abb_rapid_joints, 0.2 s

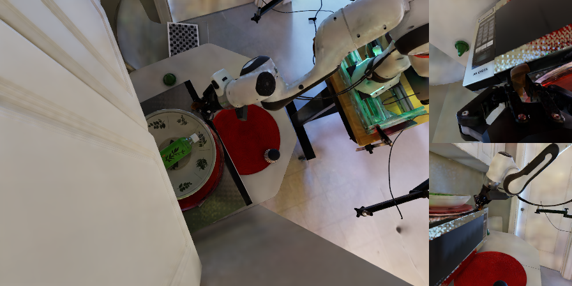R joints -7 32 0 -98 -39 161 52, 795 -99 321, 53 -27 -81, 45 89 0, 24. Camera 842 193 1249, -5 -14 -99, -94 35 0
MoveAbsJ [-6.7,31.7,-0.2,-97.6,-38.5,161.0,51.6], vmax, fine, tool0;
g_MoveTo 24.3;

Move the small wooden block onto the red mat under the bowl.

MoveAbsJ [-7.6,31.7,0.7,-97.8,-37.5,160.9,50.0], vmax, fine, tool0;
g_MoveTo 12.1;
